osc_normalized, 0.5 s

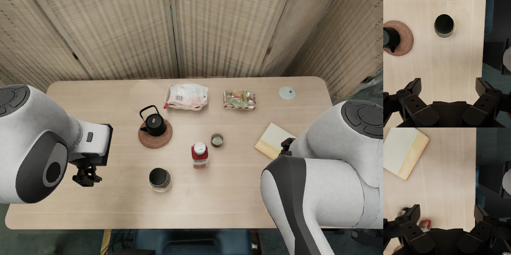R 323 -249 306, -1 0 -100, -100 1 1, 85. L 330 256 311, -1 -3 -100, -100 -4 1, 85. Camera 177 -23 901, 42 5 -91, 5 -100 -3

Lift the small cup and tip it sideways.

[0.000, 0.000, 0.000, 0.000, 0.000, 0.000, -1.00, 0.204, -0.357, -0.058, 0.004, 0.000, 0.222, -1.00]
